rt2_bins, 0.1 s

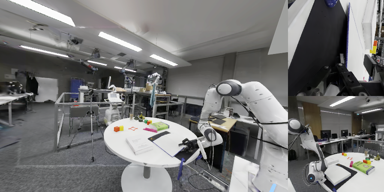R 508 36 39, 72 53 -45, 39 23 89, 40. Camera 149 871 547, 74 -67 -7, -67 -74 8

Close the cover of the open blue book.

0 129 127 132 141 138 116 138
